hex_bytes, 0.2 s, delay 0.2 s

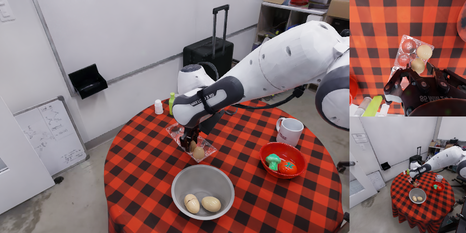R 37 675 645, 0 100 -2, -54 -2 -84, 56. Camera 721, -3 63 78, 100 4 0

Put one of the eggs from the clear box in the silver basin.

7FC7FB7FE8008008005DE
